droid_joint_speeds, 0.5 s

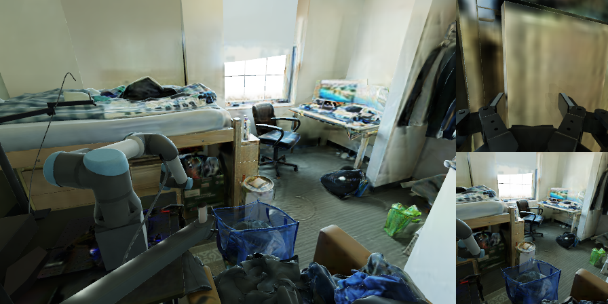R joints -121 8 52 -212 -64 76, 855 -238 678, 90 -4 -43, -43 1 -90, 68. Camera -711 -129 1434, 85 -35 -39, -38 -93 0

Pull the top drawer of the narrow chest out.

[-0.01, -0.21, 0.33, 0.12, -0.06, -0.11, 0.20]
